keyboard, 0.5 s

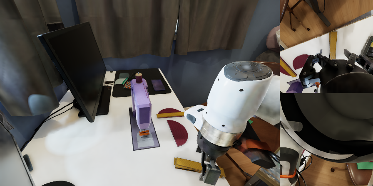R 196 434 209, 0 100 0, -25 0 -97, 89. Camera 460, -1 55 83, 100 2 0

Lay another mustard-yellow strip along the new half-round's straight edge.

> w1 x55
